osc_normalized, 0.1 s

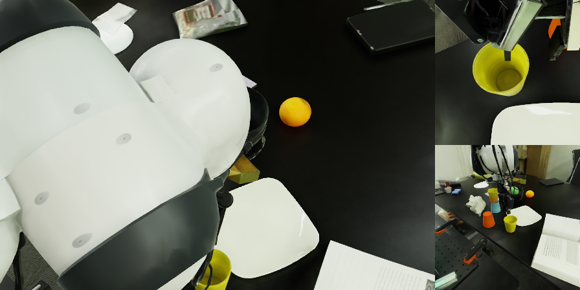R 470 16 116, -5 -15 -99, 34 93 -15, 44. Camera 103 -364 958, 50 45 -74, 67 -74 0

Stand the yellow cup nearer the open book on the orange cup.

[-0.001, -0.011, -0.057, 0.000, 0.000, 0.000, -0.06]
